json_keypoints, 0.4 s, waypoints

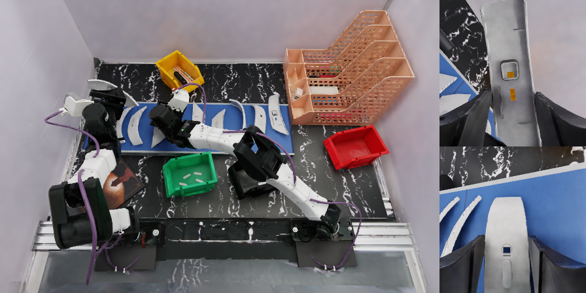R 418 229 67, 87 26 -42, 5 -89 -46, 45. L 396 358 215, 95 27 -13, 25 -48 84, 48. Camera -203 36 946, 49 -2 -87, -2 -100 1
{"right": {"points": [314.1, 197.7, 117.5, 416.9, 258.1, 82.3, 419.9, 200.1, 52.3]}, "left": {"points": [281.7, 325.8, 230.7, 404.7, 341.5, 243.4, 387.8, 374.2, 186.5]}}

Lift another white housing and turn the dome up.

{"right": {"points": [311.0, 204.4, 117.0, 413.4, 251.3, 73.6, 415.1, 228.5, 60.9]}, "left": {"points": [283.4, 307.4, 257.0, 392.0, 354.3, 280.9, 391.5, 360.9, 257.2]}}
